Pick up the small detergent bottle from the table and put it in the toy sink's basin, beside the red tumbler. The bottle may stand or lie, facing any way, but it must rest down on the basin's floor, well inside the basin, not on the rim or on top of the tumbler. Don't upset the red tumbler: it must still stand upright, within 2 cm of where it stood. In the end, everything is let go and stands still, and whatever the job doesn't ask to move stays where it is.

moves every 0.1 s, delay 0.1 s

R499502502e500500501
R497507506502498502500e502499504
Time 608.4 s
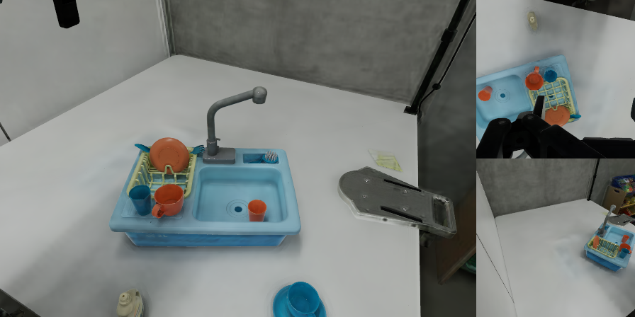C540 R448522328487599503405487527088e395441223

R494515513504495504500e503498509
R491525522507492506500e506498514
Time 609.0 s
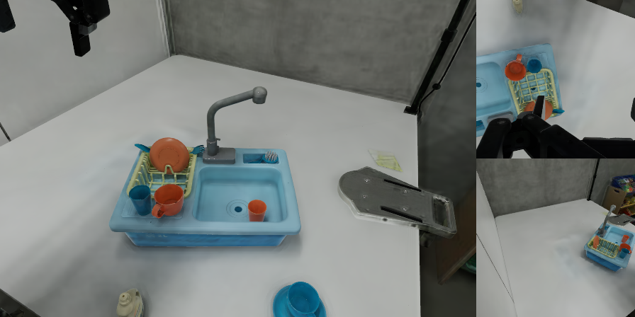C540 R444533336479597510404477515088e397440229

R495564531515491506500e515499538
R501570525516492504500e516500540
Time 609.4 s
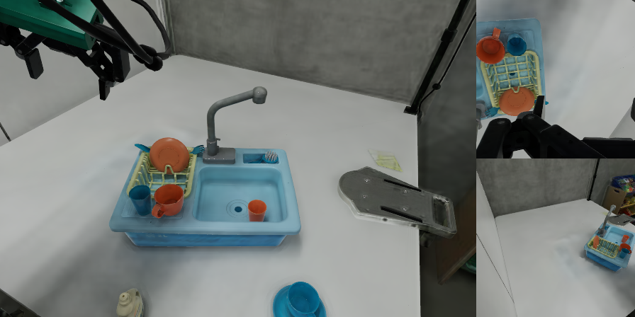C540 R442551345470593522405469503088e402440239

R517581494510499495500e519506542
R521582481507500492500e519508542
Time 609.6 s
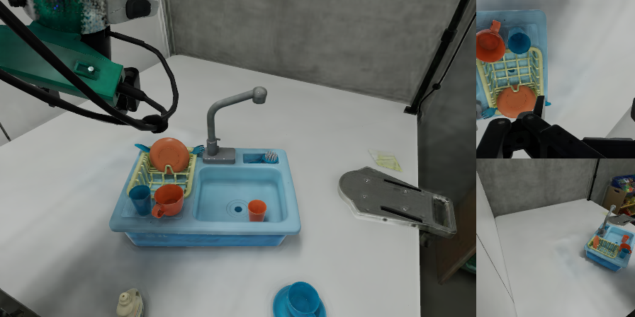C540 R443563346470591528405469499088e404440245

R524581467503500489500e519509541
R525579454500500487500e519511539
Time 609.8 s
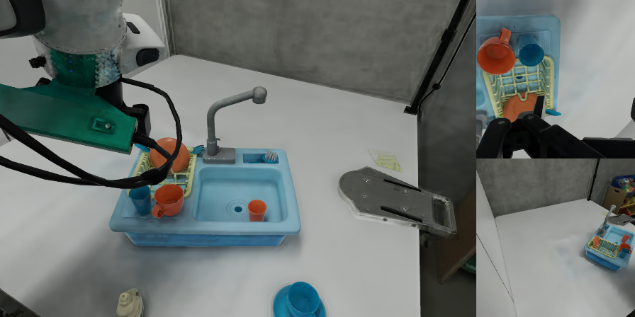C540 R446575343473591531404472499088e407441252

R524574443496500486500e519512537
R522567434492500485500e518513534
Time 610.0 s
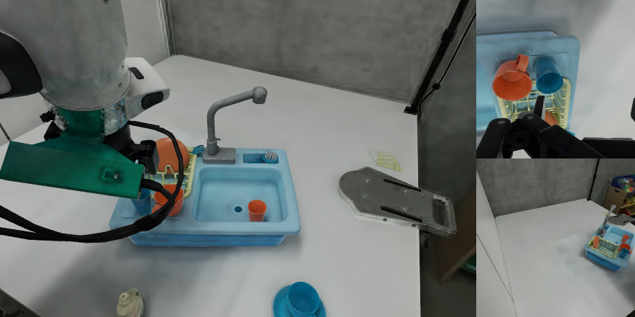C540 R449587336479593531402478499088e410443257

R519559429490499485500e517513531
R515549428488498486500e515513527
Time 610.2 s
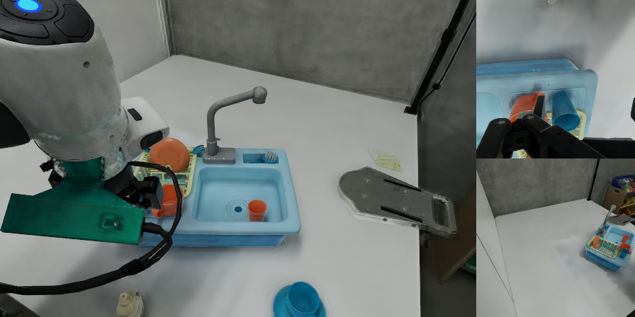C540 R452598326485595527401485500088e413445263

R511539432488498488500e513512523
R509529439488498490500e511510519
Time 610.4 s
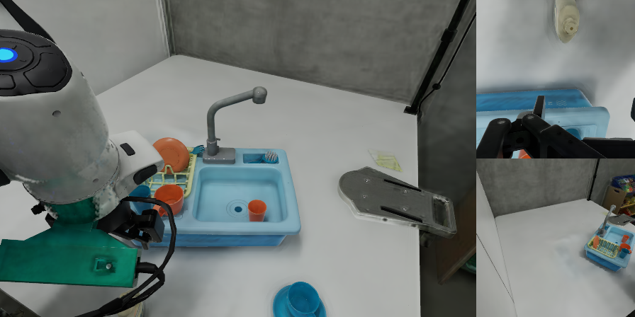C540 R454605315491597521400491500088e415446267

R507520451490498492500e508508514
R505512467493498494500e506506509
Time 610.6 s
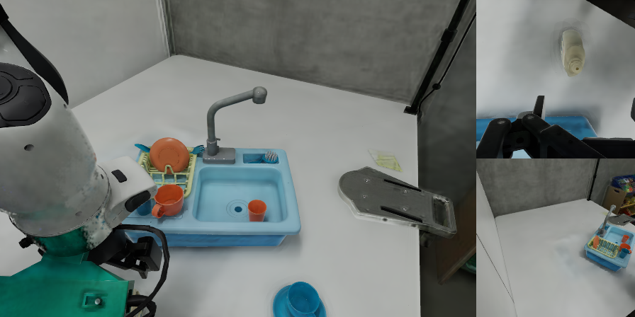C540 R455609307495599516400495500088e416448269

R504505482497499496500e503503505
R504501492499499497500
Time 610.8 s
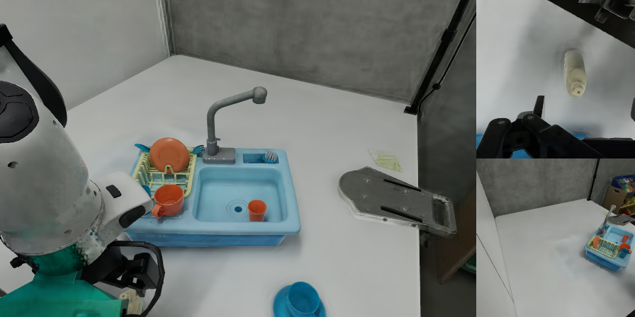C540 R455612301497599511400497499088e417449271

R504499497
R504498499
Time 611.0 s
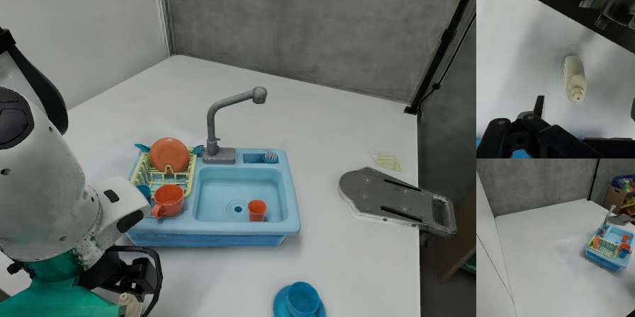C540 R455613299498599510400498499088e417449272

R504498499
R504498499
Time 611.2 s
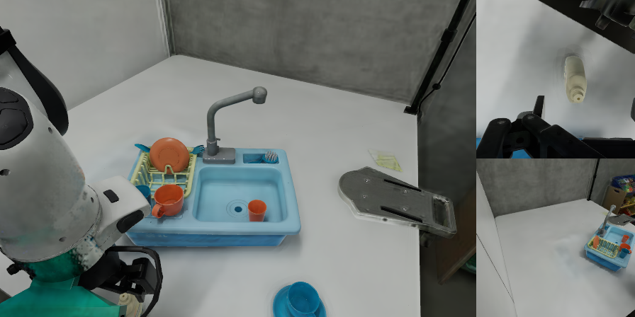C540 R455613299498599510400498499088e417449272

R503498500
R502499500
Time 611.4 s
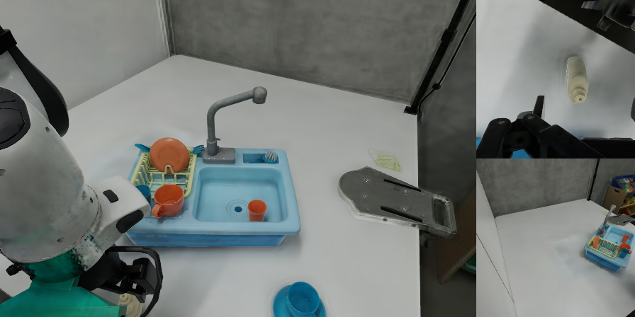C540 R456613299499599510400499499088e417449272

hold
hold
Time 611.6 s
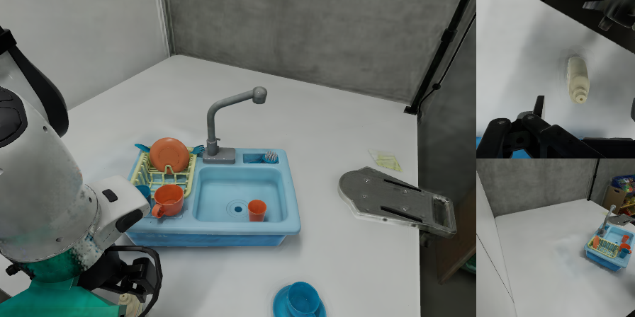C540 R456612299500599510400500499088e417449272

hold
hold
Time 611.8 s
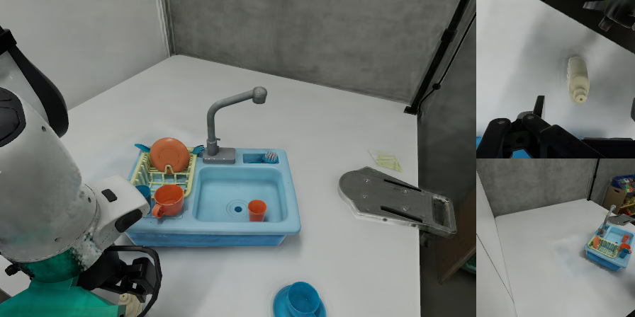C540 R456612299500599510400500498088e417449272

hold
hold
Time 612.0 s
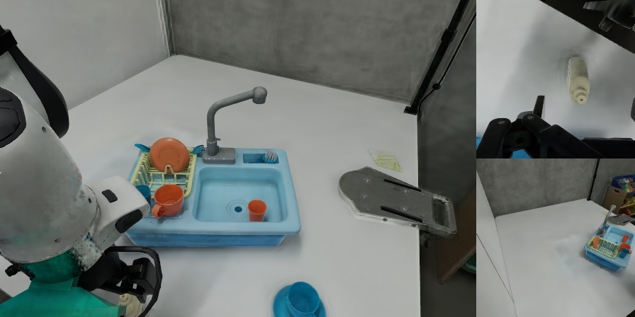C540 R456612299500599510400500499088e417449272

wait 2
R500514504
R500529506
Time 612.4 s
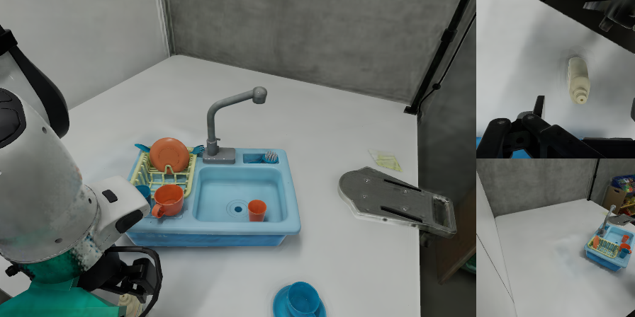C540 R456612299500599510400500499088e418449272

R501540507500501500500
R503545505
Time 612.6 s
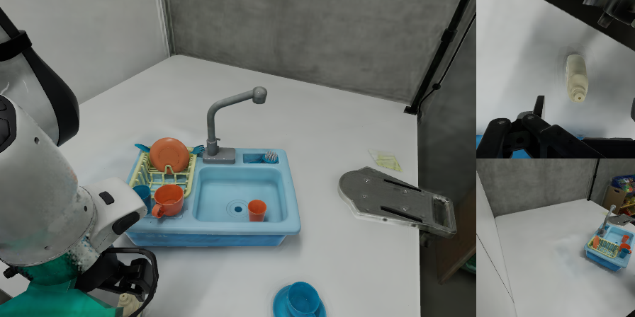C540 R455614300500599512400500499088e419451274

R505545503
R505539502497500500500
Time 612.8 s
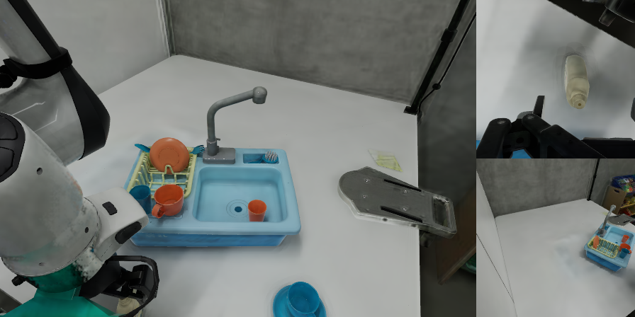C540 R455619301500599513400500500088e423455279

R506532502
R507523502
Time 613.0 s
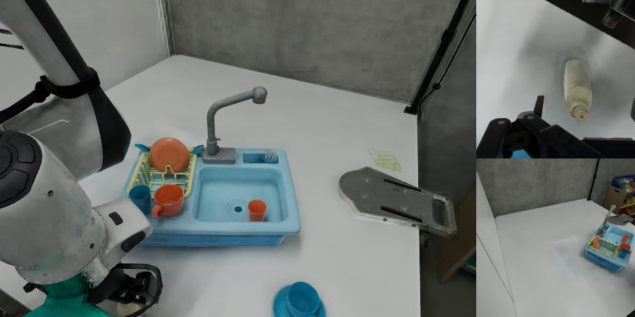C540 R454625301499599512400499500088e426459283

R506517502
R505512502499499499460
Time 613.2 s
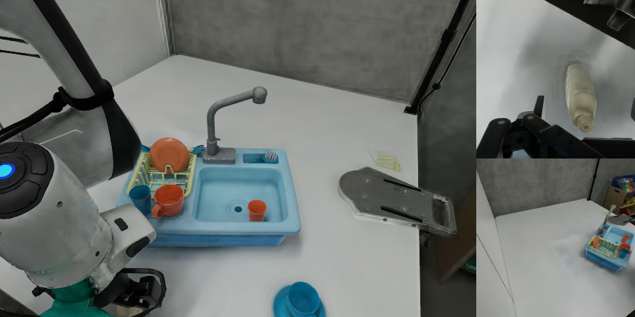C540 R455628301499599511400499500088e428462286

R504509502500499500460
R503506502500500500460
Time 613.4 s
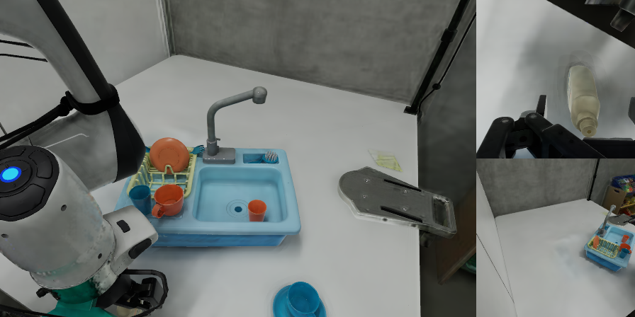C540 R455629301500599510400500500079e428463287

R503505501500500500460
R503504501500500500460
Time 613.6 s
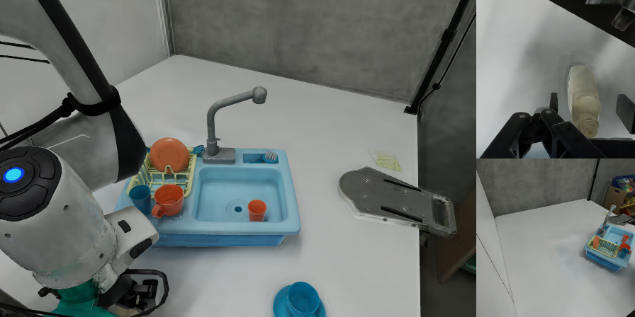C540 R455629301500599510400500500059e428464288

R503504501500500500460
R502504501500500500460
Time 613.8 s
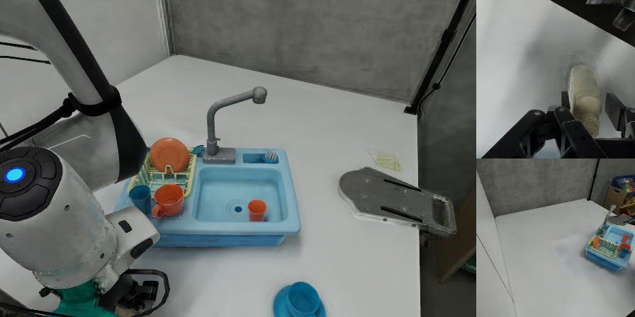C540 R456629301500599510400500500038e428464288

R500503501500500500467
R500503501500500500473
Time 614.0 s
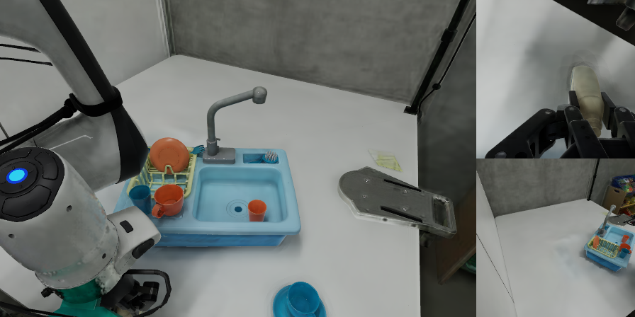C540 R456630301500599510400500499027e428464288

R499503500500500501473
R499496500500500501473
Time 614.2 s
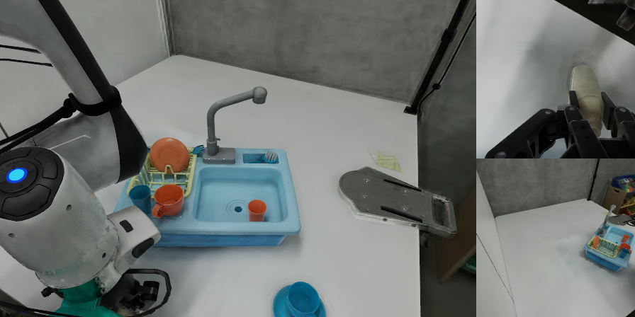C540 R456630301500599510400500499027e427464289

R499489500
R502472502
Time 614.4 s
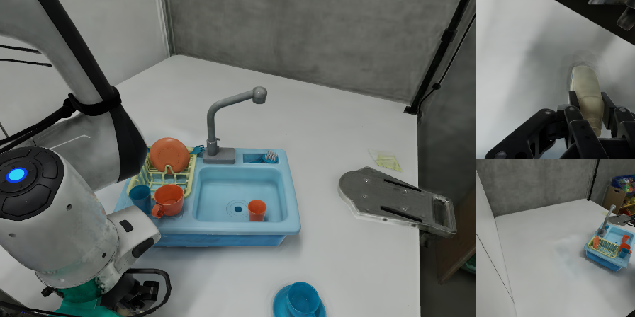C540 R456630302500600510400500499027e427464289

R504455504
R512440508
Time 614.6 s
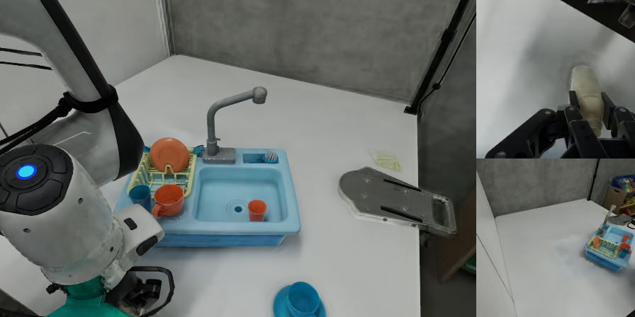C540 R457629302498600509400498499027e428463287

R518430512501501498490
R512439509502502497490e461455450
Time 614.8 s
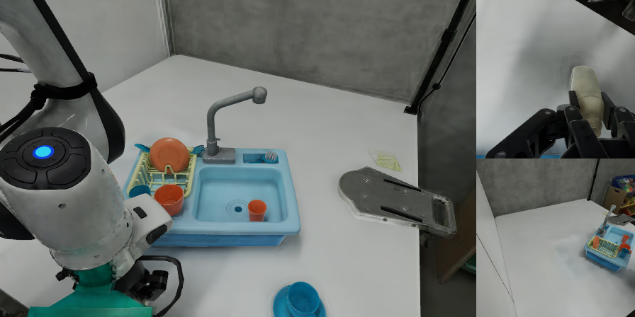C540 R460624304498600508400498498026e426459283

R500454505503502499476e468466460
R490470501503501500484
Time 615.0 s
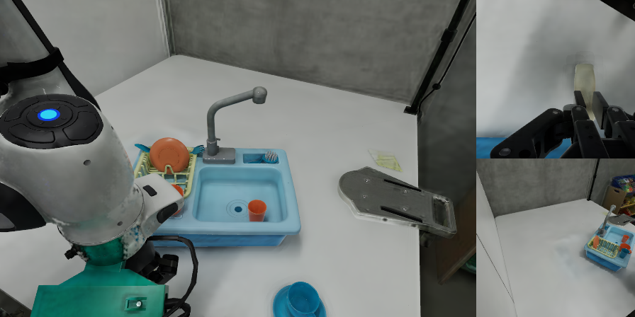C540 R464617306500600509400500499013e422455279

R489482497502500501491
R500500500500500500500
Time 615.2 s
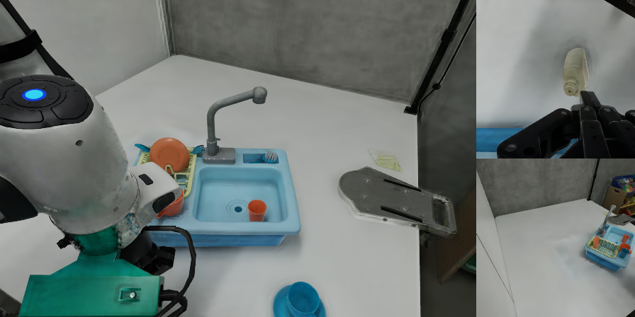C540 R464614307500600510400500500002e420452276

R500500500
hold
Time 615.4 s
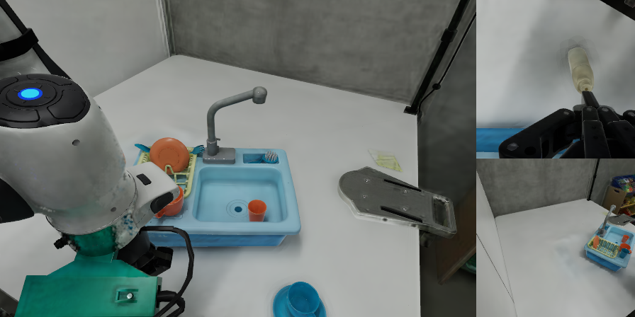C540 R463614307500600510400500500000e419452276

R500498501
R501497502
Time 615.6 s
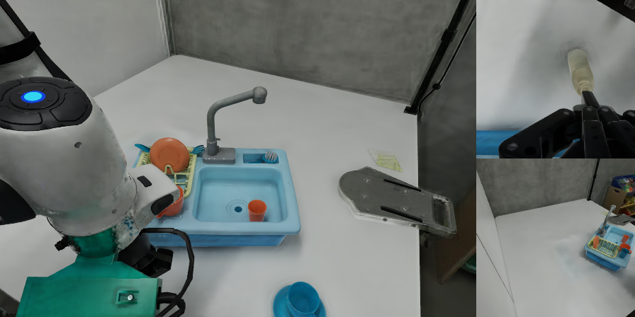C540 R463614306500600509400500500000e420452276

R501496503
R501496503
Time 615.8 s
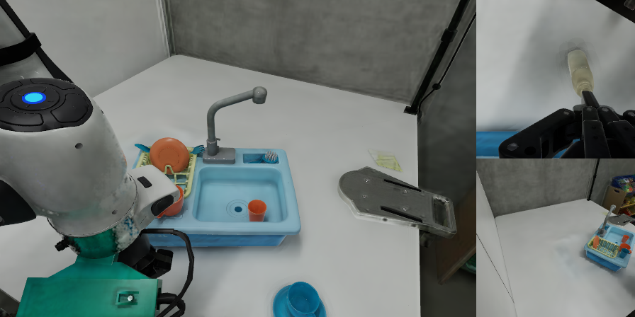C540 R463615306500600509400500500000e420452276

R501496501501496500540
R500497499501492500540
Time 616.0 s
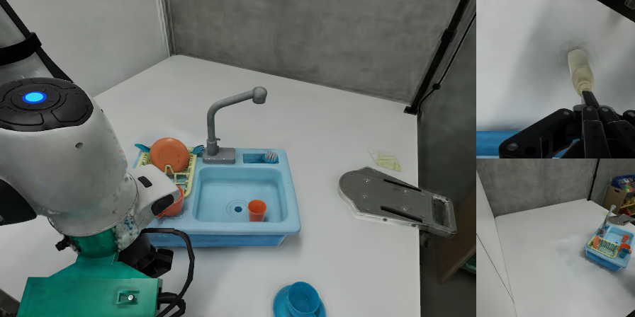C540 R463615306500600509400500500002e420452276

R500497497502489500540
R499497495502487500540
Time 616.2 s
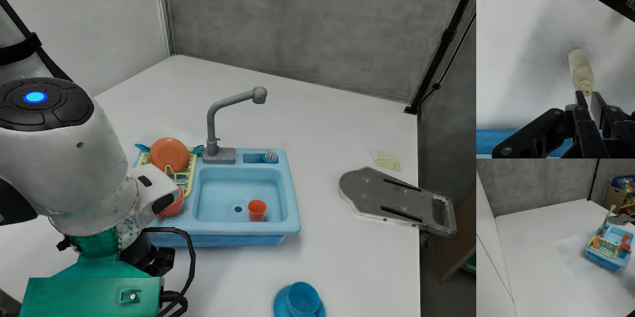C540 R463615306500600509400500498014e420452276

R499497495502487500540
R499497495502487500540
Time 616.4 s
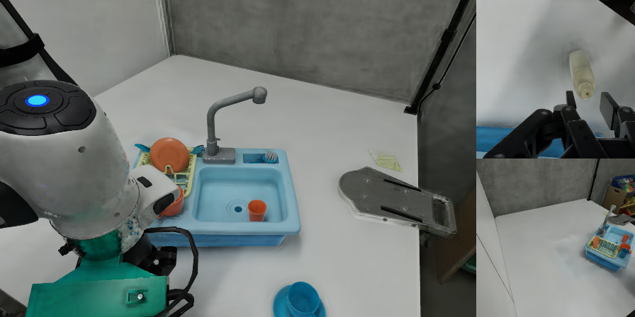C540 R464615306499600509400500491038e421452276

R497498496502488500540
R496500497502490500536
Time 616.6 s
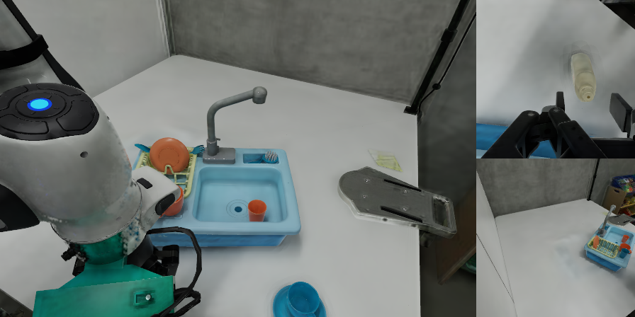C540 R464615305499600510401500485057e422452275

R496510499501493500526
R496521500501496500517
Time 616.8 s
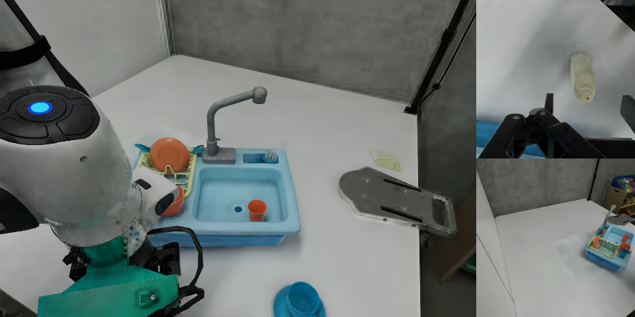C540 R464615305498599510402500481076e423453275

R498530502500497500507
R502535502
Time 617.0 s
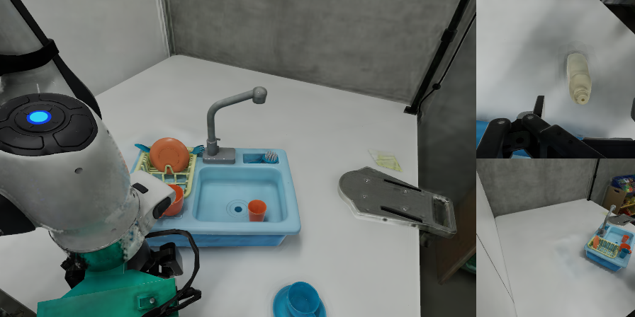C540 R462617305497599511402499479088e425454276

R505534502
R505530502
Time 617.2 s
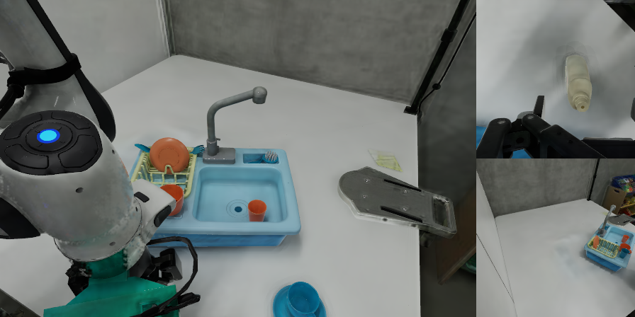C540 R461622305496599511402498479088e429457278

R505522502
R505516502
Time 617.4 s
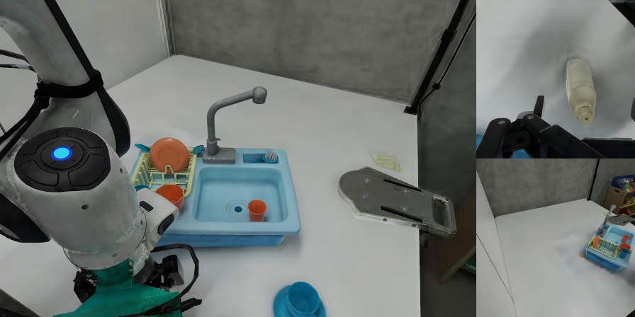C540 R461626305495599511402498478088e433461280

R505509501500499497460
R504505501500499497460
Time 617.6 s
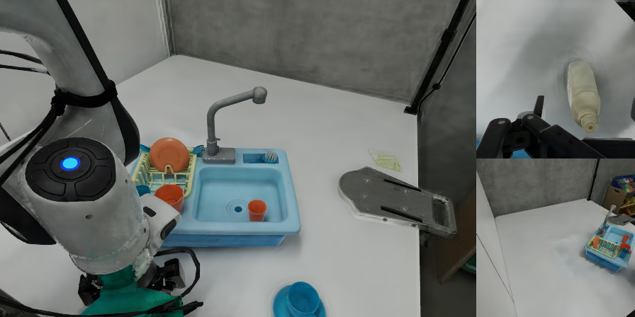C540 R462629306495599511402498478086e436463282

R504502500500499497460e504504502
R504500499499499498460e501502502
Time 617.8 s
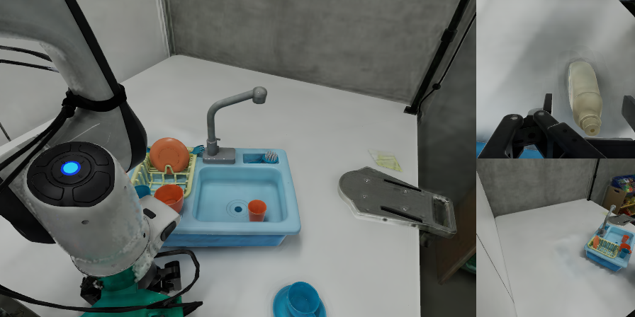C540 R462630306496599512402498478069e438465282

R504499498499499498460
R503498498499499498460
